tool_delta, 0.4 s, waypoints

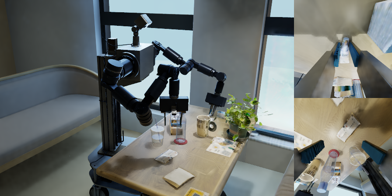R 149 687 1459, 0 100 0, -100 0 -1, 83. L 513 884 2044, -27 94 -23, 64 -1 -76, 19. Base. Camera 899, 0 34 94, 100 0 0

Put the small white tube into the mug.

R500500498500500501501 L493497491500500500495 B500500500
